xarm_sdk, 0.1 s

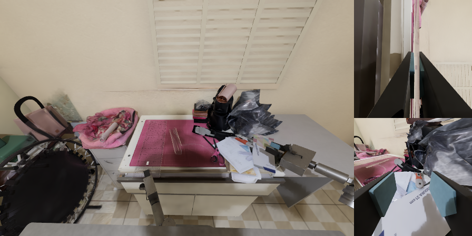R 508 -494 129, 79 58 -21, 59 -81 0, 49. L 421 189 3, 89 45 0, 0 0 100, 3. Base. Camera 71 0 660, 80 3 -60, 2 -100 -2
right.set_servo_cartesian([508.2, -494.5, 129.0, -179.0, -78.1, 35.3])
right.set_gripper_position(509)
left.set_servo_cartesian([421.0, 188.9, 3.2, 90.3, 0.0, 116.6])
left.set_gripper_position(31)
base.move(0.0, 0.0, 0.0)

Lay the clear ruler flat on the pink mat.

right.set_gripper_position(512)
left.set_servo_cartesian([421.2, 188.5, 1.3, 90.4, -0.4, 116.7])
left.set_gripper_position(0)
